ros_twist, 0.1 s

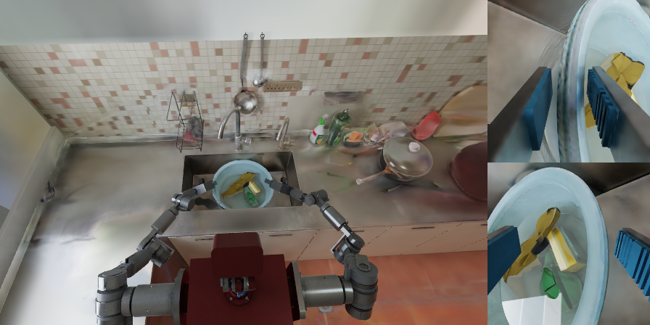R 599 -207 173, 67 43 -60, 0 -81 -58, 74. L 630 130 129, 60 -49 -63, -2 -80 61, 27. Camera -97 -2 1413, 56 -3 -83, -5 -100 1

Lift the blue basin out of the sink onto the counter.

right_twist: {linear: {x: 0.054, y: 0.020, z: -0.060}, angular: {x: 0.05, y: 0.02, z: -0.02}}
right_gripper: {position: 0.074}
left_twist: {linear: {x: -0.001, y: -0.001, z: -0.005}, angular: {x: 0.00, y: 0.00, z: 0.00}}
left_gripper: {position: 0.024}
